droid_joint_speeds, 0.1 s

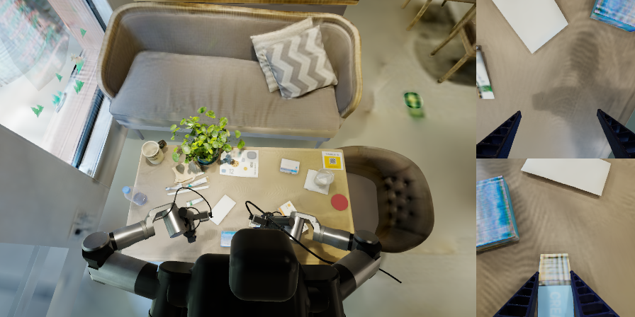R joints -38 -57 71 -116 -46 37 -94, 257 -56 44, 15 58 -80, 97 -25 0, 39. L joints -29 80 -54 -130 59 62 99, 230 250 92, 5 -16 -99, -95 -33 0, 95. Camera 69 32 1355, 38 1 -92, 3 -100 0

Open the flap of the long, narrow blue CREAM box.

[0.18, 0.00, -0.12, 0.01, 0.05, 0.02, -0.07, 0.50, 0.00, 0.00, 0.00, 0.00, 0.00, 0.00, 0.00, 0.09]
